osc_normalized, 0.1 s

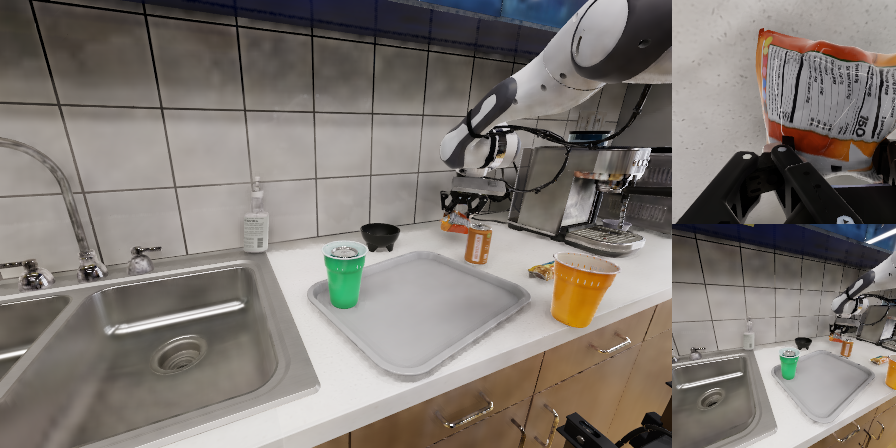R 800 -266 71, 27 -9 -96, 50 86 6, 50. Camera 83 388 332, 91 -30 -30, -31 -95 0

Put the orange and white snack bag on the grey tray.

[0.002, 0.000, 0.002, 0.000, 0.000, 0.000, -0.14]
